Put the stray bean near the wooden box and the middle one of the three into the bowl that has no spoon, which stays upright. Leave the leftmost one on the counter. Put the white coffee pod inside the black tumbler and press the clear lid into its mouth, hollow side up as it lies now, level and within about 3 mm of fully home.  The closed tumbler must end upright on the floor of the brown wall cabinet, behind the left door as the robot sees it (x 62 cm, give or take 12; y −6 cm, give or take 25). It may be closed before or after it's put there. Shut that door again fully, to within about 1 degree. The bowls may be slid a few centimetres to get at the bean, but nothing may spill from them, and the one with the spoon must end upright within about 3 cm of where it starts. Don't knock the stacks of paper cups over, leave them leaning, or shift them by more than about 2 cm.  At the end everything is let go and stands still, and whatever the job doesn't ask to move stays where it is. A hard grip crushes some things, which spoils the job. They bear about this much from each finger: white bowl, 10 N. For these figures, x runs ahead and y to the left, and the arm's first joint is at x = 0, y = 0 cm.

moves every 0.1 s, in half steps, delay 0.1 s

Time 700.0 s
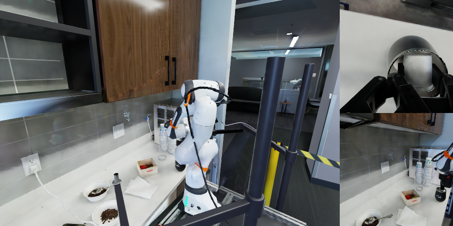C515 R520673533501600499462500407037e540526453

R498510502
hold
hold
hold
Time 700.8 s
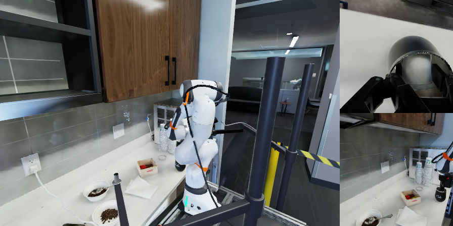C515 R520674534500600500462500407043e539526455

R500488498
R500476500
R502456500
R502446500
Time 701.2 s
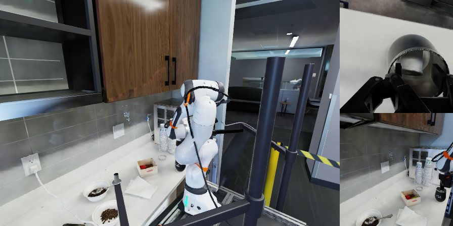C515 R519671534500600500462500407043e540526452

R502450498
R502460498
R504482500
R504494502
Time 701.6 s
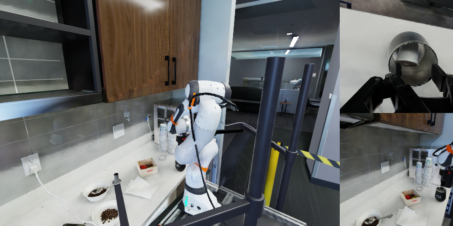C515 R519661533500600500462500407043e544526443

hold
hold
hold
hold
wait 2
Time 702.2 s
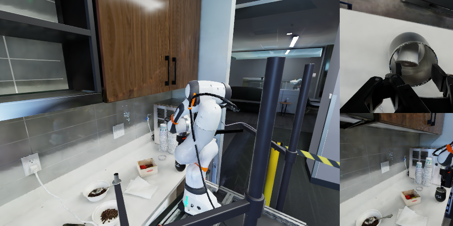C515 R520661534500600500462500407043e544526442

hold
R491504509500510500540
R482508520500522500540
R466514535500534500538
R457518544500542502529
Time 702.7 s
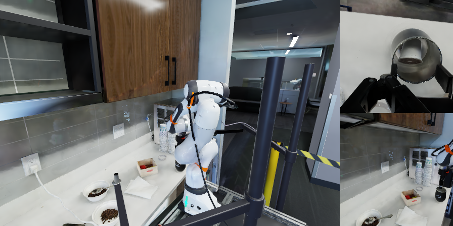C515 R518662536501600500451500413059e542526446

R453520550500546502521
R453520550498548500512
R453520550498550500500
R451518549500550500500
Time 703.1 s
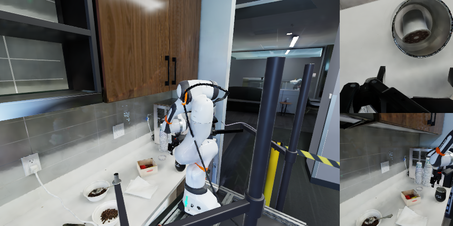C515 R509666546500600499424500435084e534527460

R455520550500548500500
R455520550500548500500
R453520552500550500500
R453520552500550500500
